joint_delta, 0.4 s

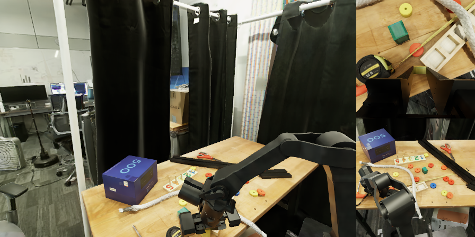R joints 25 102 58 -31 20 54, 345 96 33, 36 -21 -91, -52 -86 -1, 24. Camera 51 474 541, 71 -65 -25, -68 -73 -3

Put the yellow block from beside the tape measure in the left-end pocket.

R499470532439499497493
